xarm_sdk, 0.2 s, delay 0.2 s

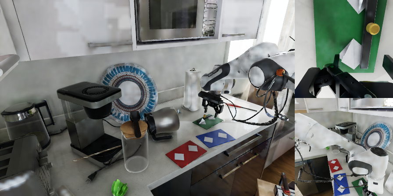R 446 -539 29, 6 -3 -100, 93 -35 7, 74. Camera 281 533 576, 49 -78 -38, -85 -52 -3
arm.set_servo_cartesian([446.0, -539.4, 28.6, 175.8, 0.6, 69.6])
arm.set_gripper_position(714)

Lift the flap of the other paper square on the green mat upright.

arm.set_servo_cartesian([448.1, -538.7, 28.8, 175.6, 0.9, 69.6])
arm.set_gripper_position(713)
